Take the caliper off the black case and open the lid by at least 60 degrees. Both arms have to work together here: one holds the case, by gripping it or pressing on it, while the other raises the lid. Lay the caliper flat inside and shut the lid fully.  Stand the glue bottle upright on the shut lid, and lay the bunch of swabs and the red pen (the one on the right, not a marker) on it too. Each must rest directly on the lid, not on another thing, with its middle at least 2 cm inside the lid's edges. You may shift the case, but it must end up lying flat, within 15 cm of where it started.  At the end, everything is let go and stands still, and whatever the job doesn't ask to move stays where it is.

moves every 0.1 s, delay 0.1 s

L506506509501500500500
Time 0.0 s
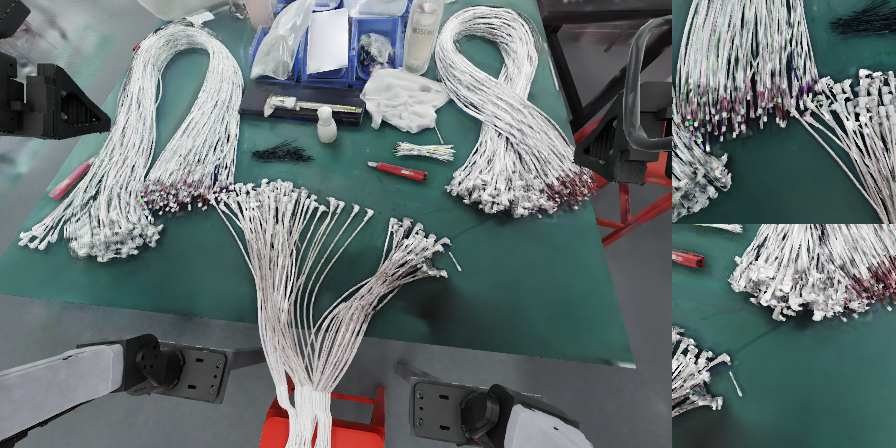C567 R566560291504590544600499491094 L414560311507589546599498489094

L511513518503501500500
L521526535506500499500
L528533550509500499500
L532535561512499499500
L532533569515498499500
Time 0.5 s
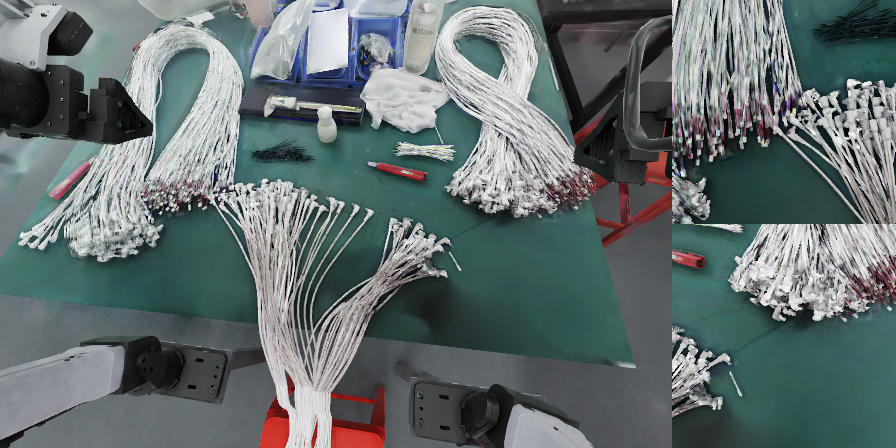C567 R566560291504590544600499491094 L422570318510588546599497485094

L531531571516497498494
L531529572517497498494
L532528572518497498494
L534528571518497498500
L534528570518498497500
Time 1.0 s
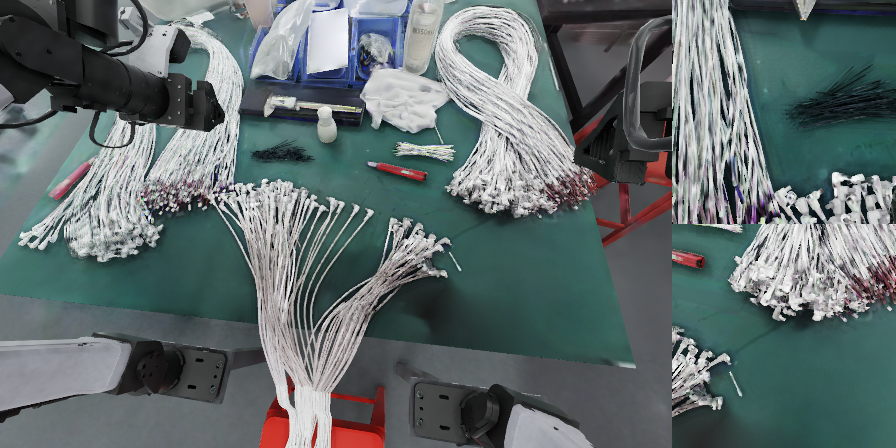C567 R566560291504590544600499491094 L435588340511583554598498482088

L534527570518498497500
L534528569518498497500
L535528569518498497500
L534521565517498497494
L532512563518498497494
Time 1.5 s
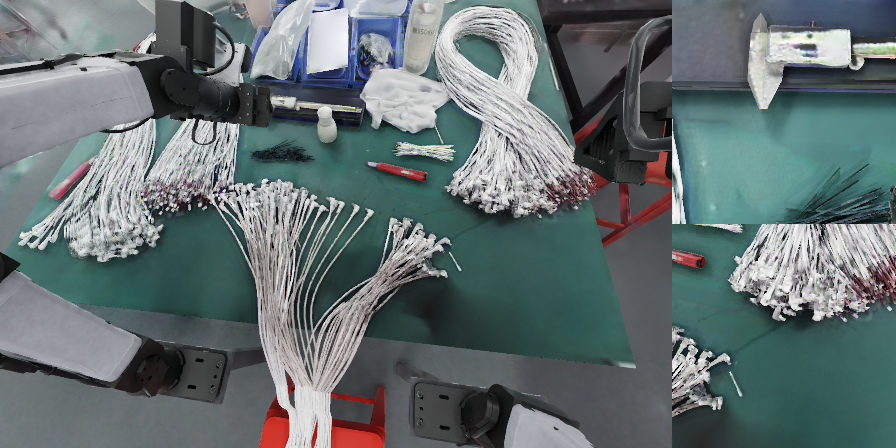C567 R566560291504590544600499491094 L448607362513577563598500481086

L524497553517498496500
L518491542515498496500
L510487528512498497500
L506487520509498498500
L505488514507498498500
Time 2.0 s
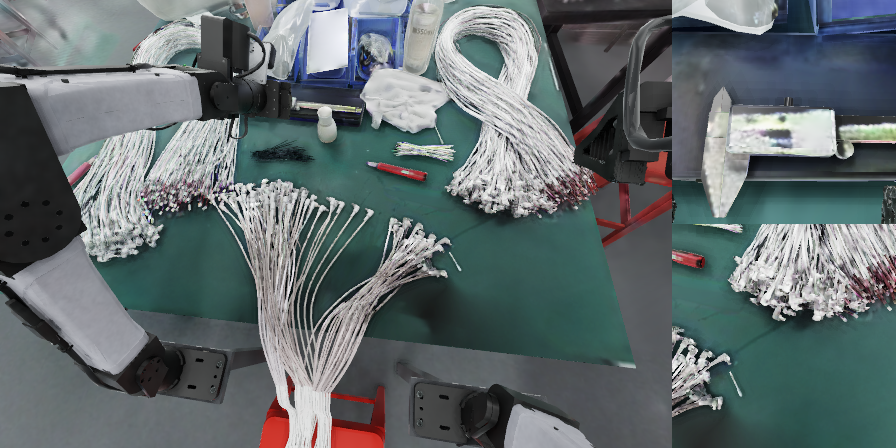C567 R566560291504590544600499491094 L455612375514569571598500480082

L505490512506498498500
L505491511505498499500
L505492510505498499500
L504494508504499499500
L502497505
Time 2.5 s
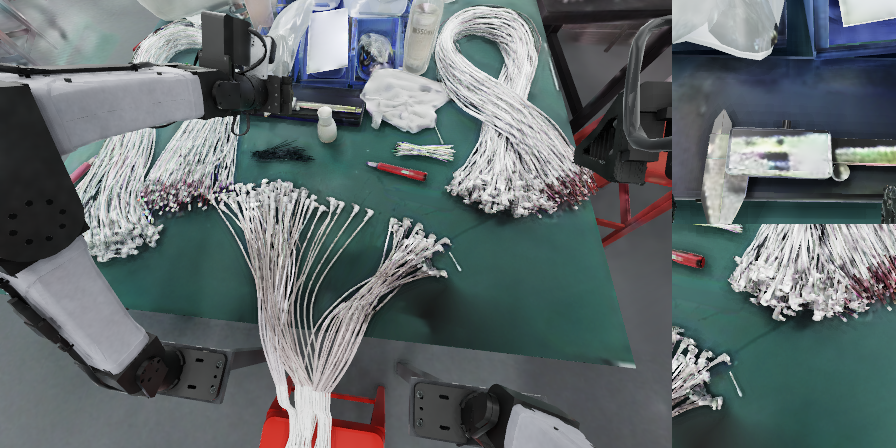C567 R566560291504590544600499491094 L456610377514566574598500481082

L500499503
hold
hold
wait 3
L500505506
L501510511
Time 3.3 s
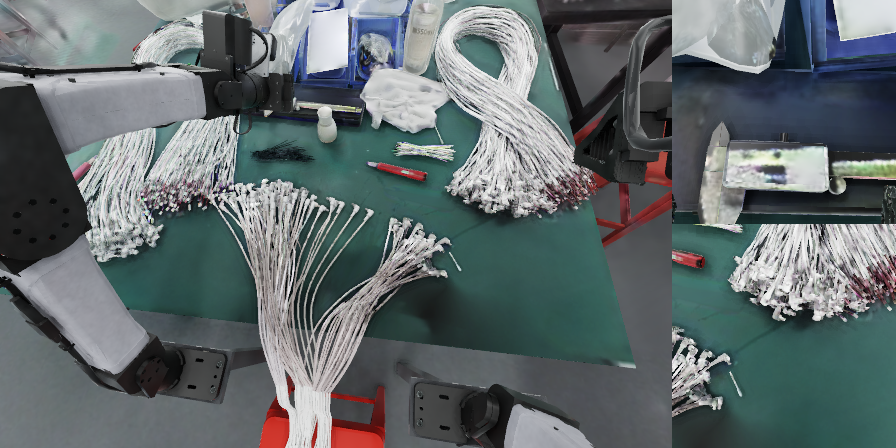C567 R566560291504590544600499491094 L456610378514565575598500482082

L503519518
L503527521
L502527516
L501524509
L500519503
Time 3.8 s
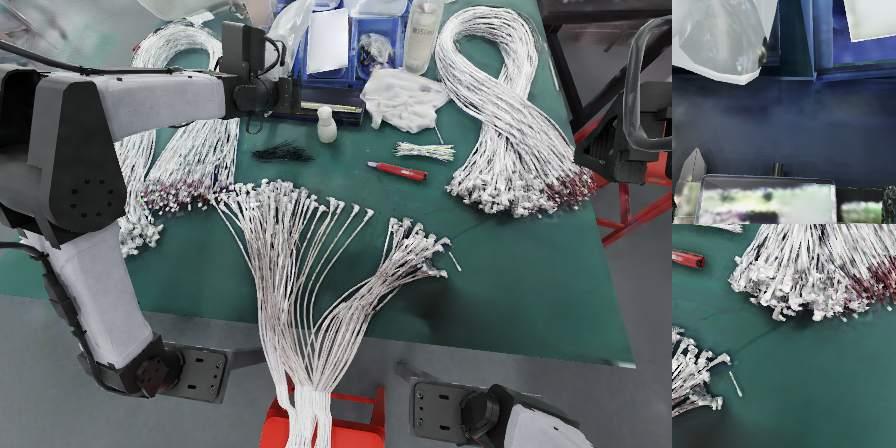C567 R566560291504590544600499491094 L458619385514566574598500482082

L500517502
L499513500
L498513497
L497511495
L497512494497502501500
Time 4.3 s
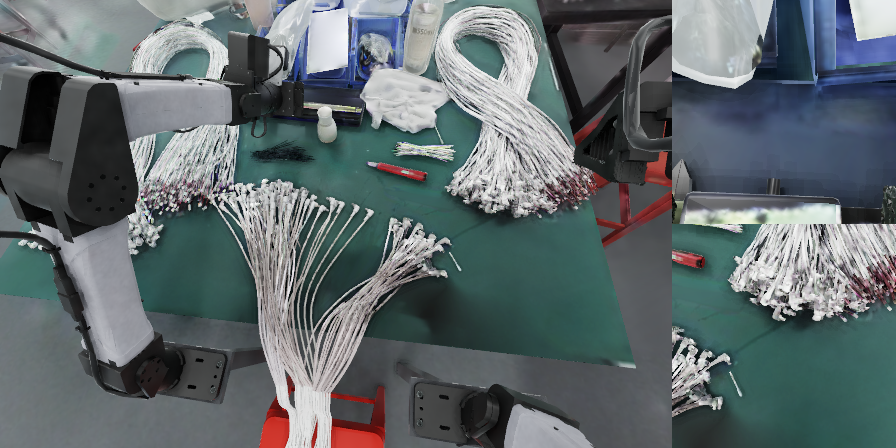C567 R566560291504590544600499491094 L459621387514563576598500482082

L497513493497502501500
L497513493497502501500
L497512494497501501500
L497508496
L497508496
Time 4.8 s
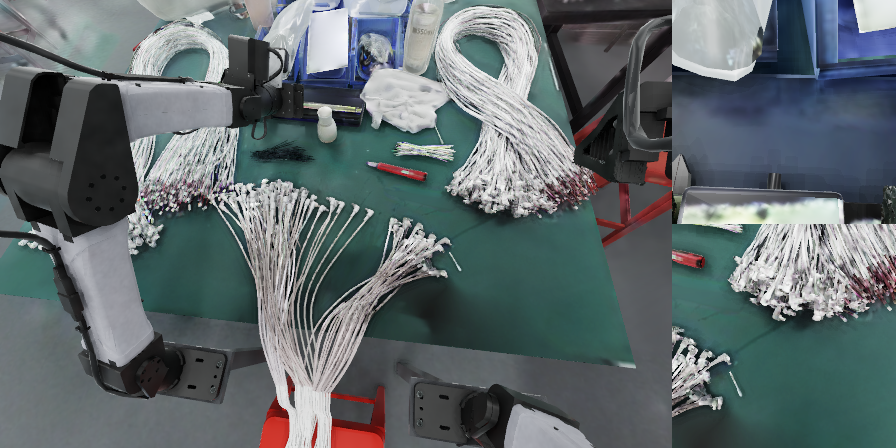C567 R566560291504590544600499491094 L459622387514563576598500482082

L497507496
L497508495497501501500
L497507495497501501500
L498507495497500501500
L498507495497500500500
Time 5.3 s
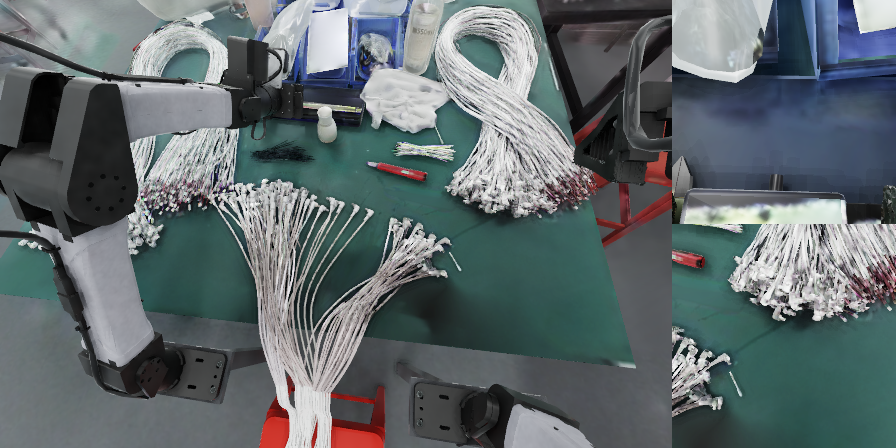C567 R566560291504590544600499491094 L459622387515563577598500481082

L498507495497500500500
L498507495497500500464
L498507495496500500464
L501507494496500500481
L502507494496500501484
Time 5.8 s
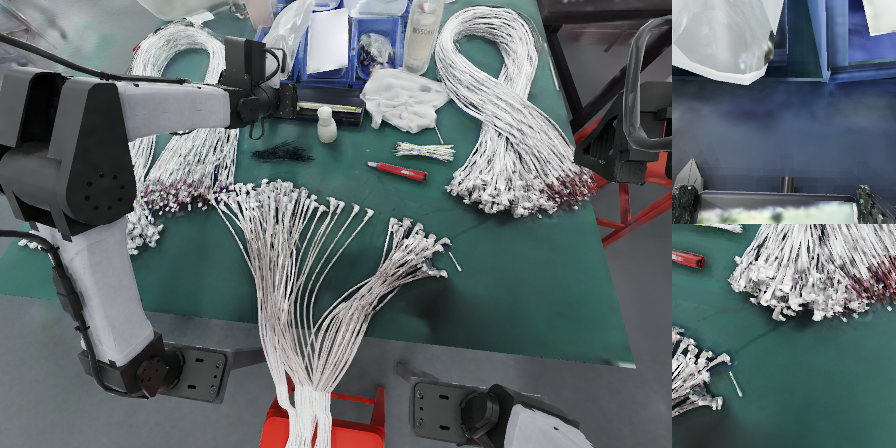C567 R566560291504590544600499491094 L457622387514562577598500481062

L502507494496500501484
L502507494496500501484
L503494495498500500490
L503482496500500499490
L502459498503500498490
L502436499506500498490
L503413501510500496490
L505392507516500495490
L509372515523500493490
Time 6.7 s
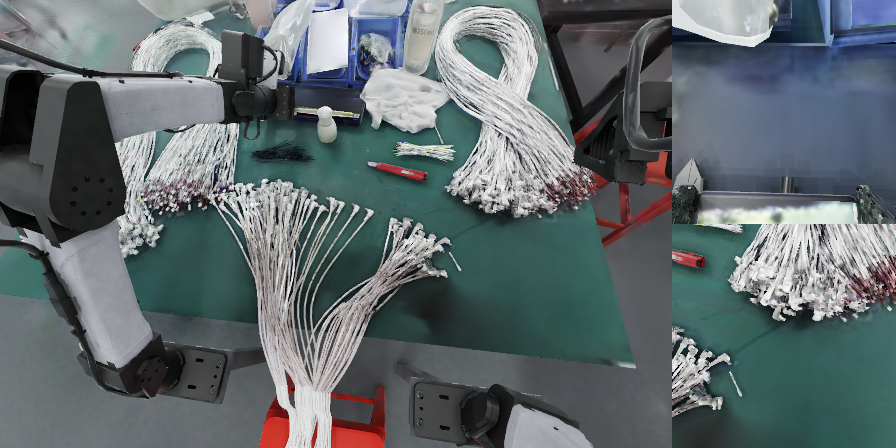C567 R566560291504590544600499491094 L456621382513570571598501481062

L512353522530500491490
L525362509529503490490
L537380491526506491490
L553406470521510492490
L561427457516512494490
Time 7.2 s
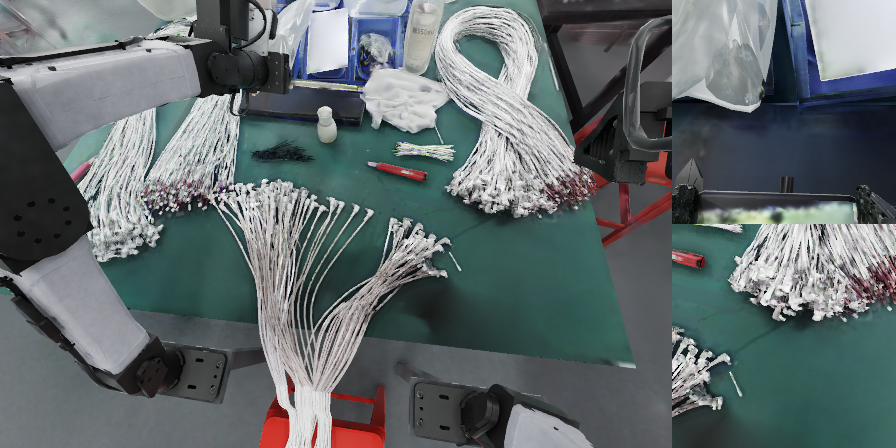C567 R566560291504590544600499491094 L461600379517564575597501478062

L562441451514512494490
L559442453514511493490
L556439455514509492490
L556436458515508490490
L547443468516506489490
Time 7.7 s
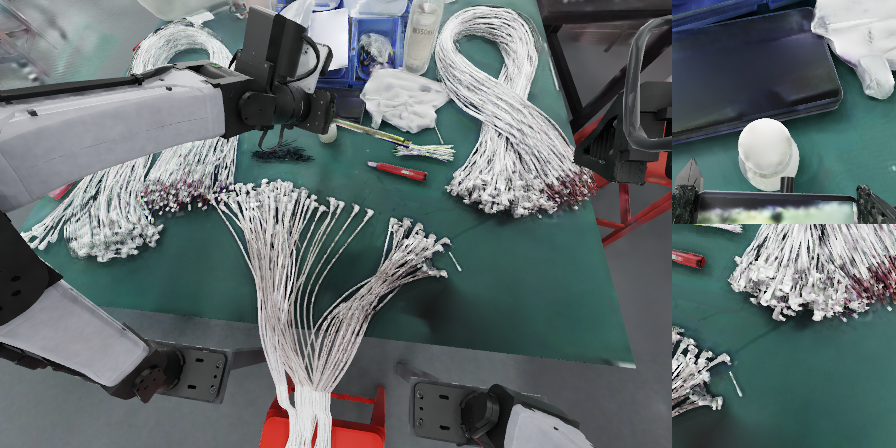C567 R566560291504590544600499491094 L485601354530570565590501457062

L539455476516504489490
L524472493516500488490
L518480508518497487490
L515483520520496485490
L518486527522496483490
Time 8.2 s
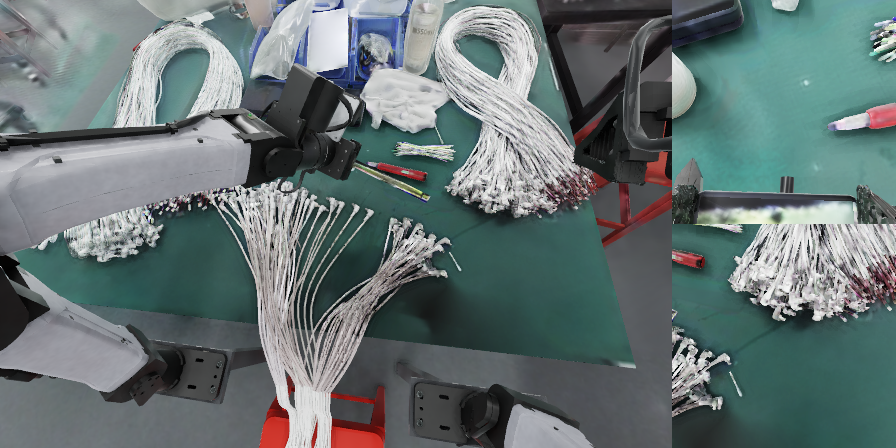C567 R566560291504590544600499491094 L493612337533574558586502449062

L519491529521496483490
L519496528519496485490
L519484528519496485490
L520472529519496485490
L518470526518497487490
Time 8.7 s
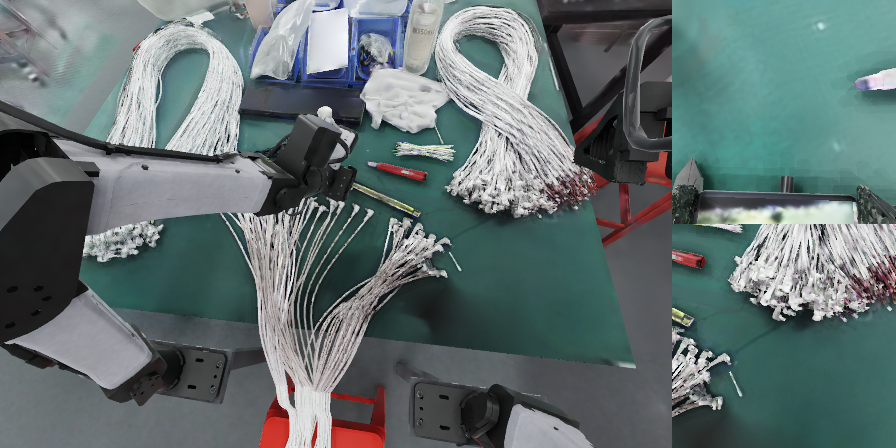C567 R566560291504590544600499491094 L492628337534573560586501450062

L515477522515498490490
L512483519513498491490
L510490515510498493490
R492505508502499500494 L509497512508498494490
R483511516504498500494 L507503509506498496490
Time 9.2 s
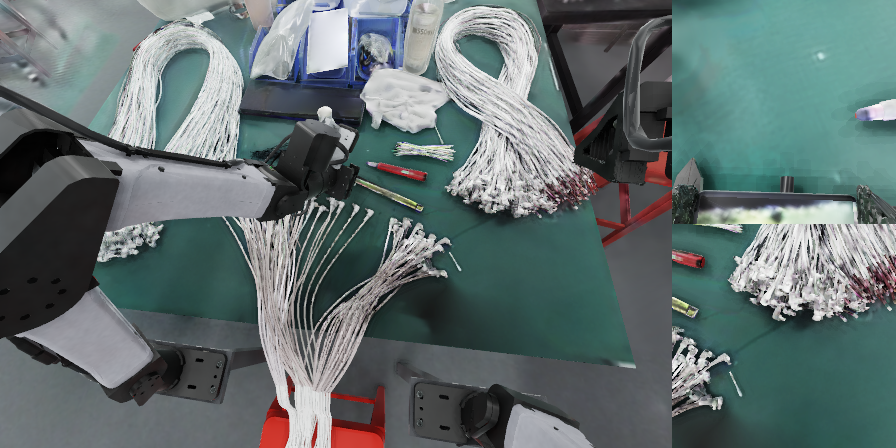C567 R566560291504590544600499491093 L494628340536567565587501451062

R468521532508495500485 L505503507505499496519
R458523544512495500488 L503503504504499497519
R454522553516496500481 L503491504504499496515
R455519559519498501487 L503480504505499496500
R456519562521499501482 L504459505509499493500
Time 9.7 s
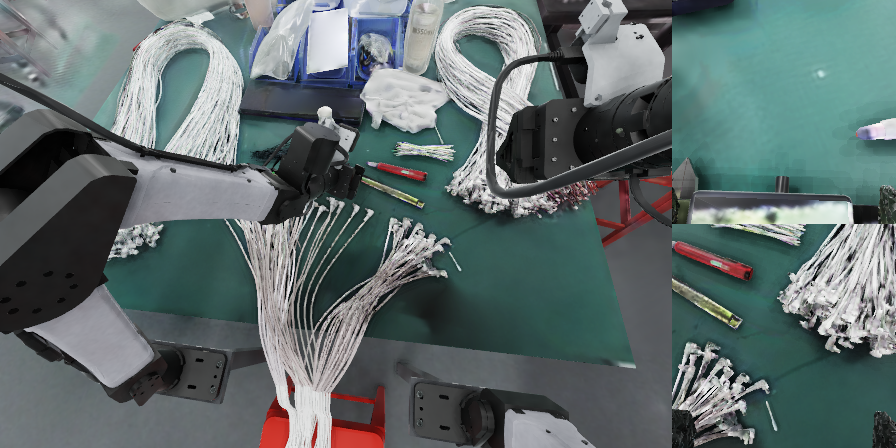C567 R550573302498588547600501504068 L495628341538563568587500451079

R456520565521499502488 L506438507512499489500
R454523567520498502482 L505419510516499486500
R454522567520498502487 L509401517520499482500
R452520567521497503481 L494407531514485471500
R451518566521497503487 L476424541504472463500
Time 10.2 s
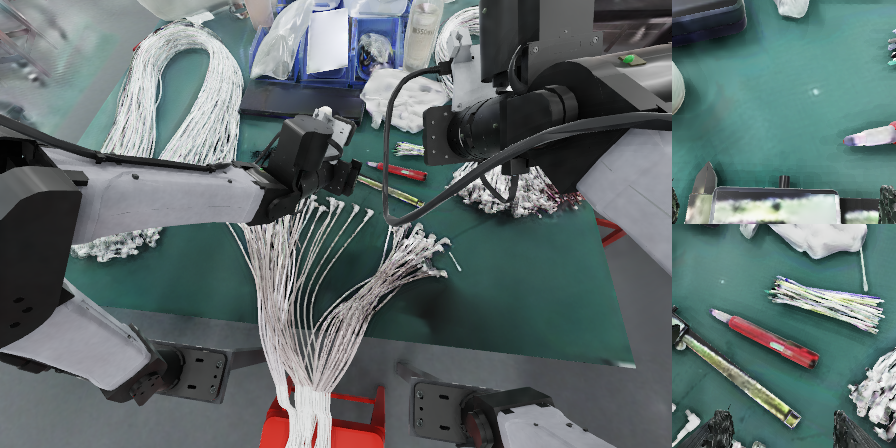C567 R531587321493580560599500512038 L493619340540559570588498452079

R450518566521496503482 L457445550495460455500
R449518565521496503488 L449454555490454451500
R449518563521496504484 L449455557489451448500
R448517563521495504490 L450456560489450446500
R457513558520496504488 L450463559488450447500
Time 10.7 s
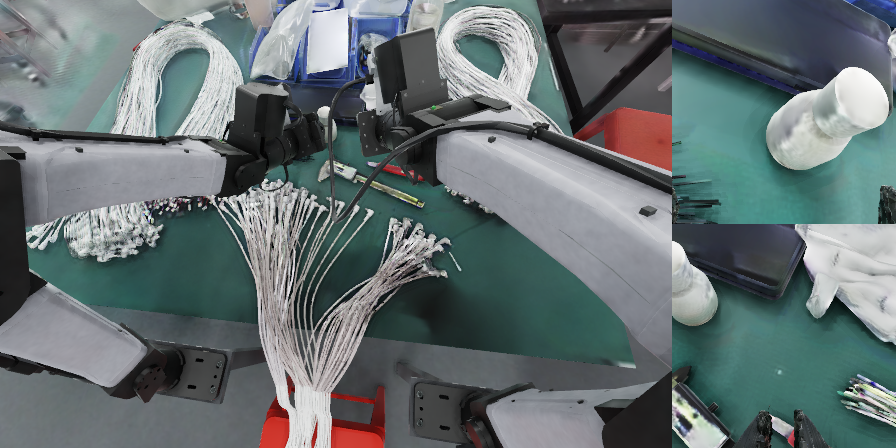C567 R511603342486571569598499521008 L472614354524560576590456506079

R466507555520497505494 L448474556485450448500
R480502547517499504500 L450483553483451449500
R488502542515500504500 L453486552482452450500
R493507536512500503500 L472489544490466463500
R497512534510500502500 L490492536497480476500
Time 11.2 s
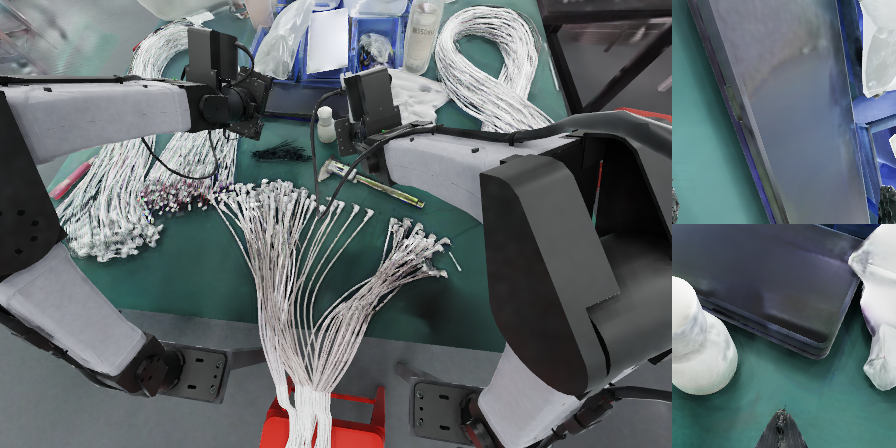C567 R502617356482563576597499524000 L448615373511570570532431565079

R498514531508499501500 L505495529503491487500
R501512530508499501500 L513494533507497492500
R502504526508500502500 L512482531510499495500
R501498522508500502500 L510472528512499496500
R499492518507499502500 L508465524513499497500
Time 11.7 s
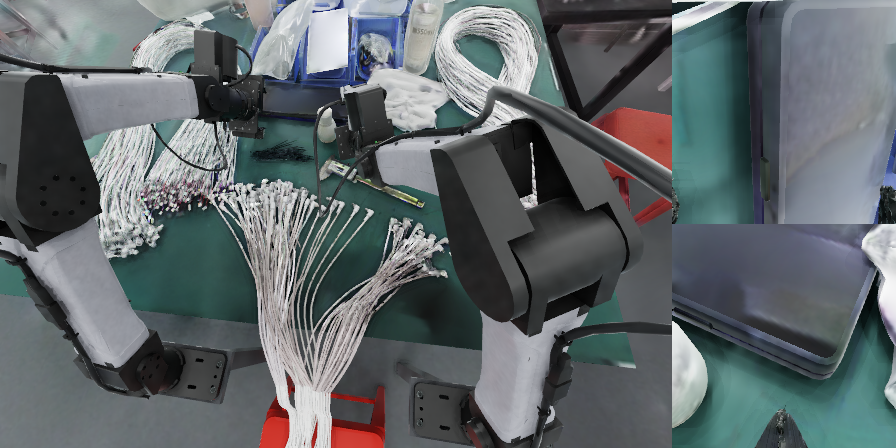C567 R502627362483562577597498523000 L445625377511576564514436575079

R498489516507499502500 L508463524513500497500
R499489514506499502500 L508464524513500497500
R499490513505499502500 L508464523513500497500
R500491512505499501500 L507469520512500498500
R500491512505499501500 L505477514509500498500
